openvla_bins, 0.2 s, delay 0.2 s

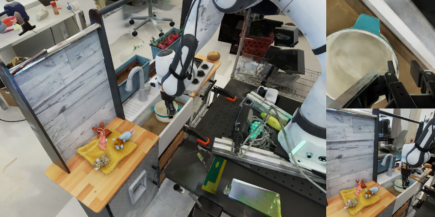R 36 29 1149, 9 75 66, 21 63 -75, 30. Camera 926, 0 -71 -71

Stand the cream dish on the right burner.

128 128 128 128 128 128 83
